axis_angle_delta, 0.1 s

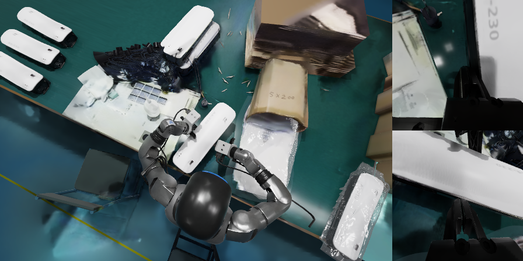R 263 33 87, 9 77 -63, 98 6 21, 0. L 311 161 73, 47 -32 -82, -36 -92 15, 0. Camera 72 48 917, 25 12 -96, 42 -91 0

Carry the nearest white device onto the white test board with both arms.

right position: -2.1 4.8 3.1; rotation: 0.85 -0.49 0.19 7.7
left position: -1.4 -0.9 -0.1; rotation: -0.30 0.07 -0.95 14.6
